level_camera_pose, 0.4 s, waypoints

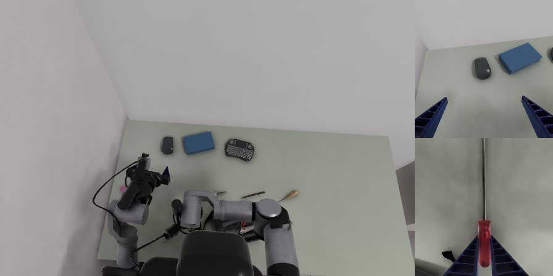R -69 1303 171, -13 99 -11, -60 0 80, 16. L -206 1136 379, 16 58 80, 98 -1 -20, 103. Camera 1336, 1 91 40, 100 -1 0
R483826293487599489440500580016 L449784345516558580598499480103

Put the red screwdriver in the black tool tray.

R490818294492599493500507600000
